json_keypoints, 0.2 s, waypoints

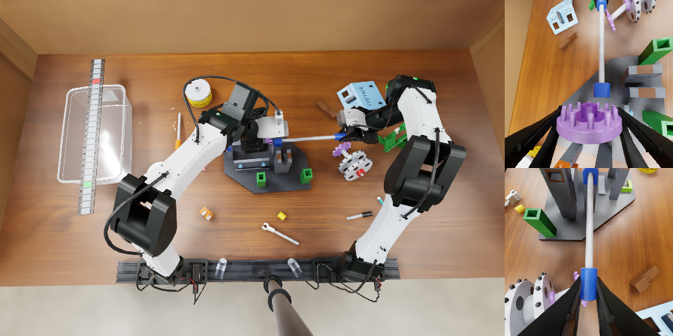R 380 -254 99, -5 61 -79, 100 7 -1, 20. L 375 -20 140, 27 -51 -82, -96 -8 -27, 72. Camera 29 18 894, 30 0 -95, -1 -100 -1
{"right": {"points": [385.2, -326.7, 194.0, 359.6, -255.1, 99.0, 399.6, -252.3, 98.8]}, "left": {"points": [342.6, 40.9, 238.2, 330.7, -23.5, 127.6, 419.0, -16.6, 152.3]}}

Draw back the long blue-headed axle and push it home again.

{"right": {"points": [385.2, -326.7, 194.1, 362.2, -254.9, 99.1, 397.1, -252.5, 98.9]}, "left": {"points": [338.0, 37.4, 215.4, 339.4, -22.5, 108.3, 389.4, -19.1, 119.4]}}
